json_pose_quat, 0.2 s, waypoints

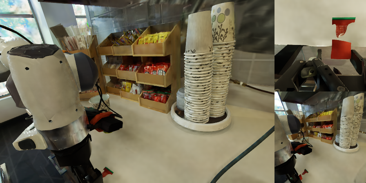R 262 -239 -4, 0 2 -100, 3 -100 -2, 54. Camera 202 -516 338, 66 64 -38, 66 -74 -12
{"arm": {"position": [0.262, -0.239, -0.004], "rotation": [0.012, -1.000, -0.018, 0.001], "gripper": 0.054}}

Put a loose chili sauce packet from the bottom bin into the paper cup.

{"arm": {"position": [0.264, -0.246, -0.008], "rotation": [0.001, -1.000, -0.019, 0.003]}}
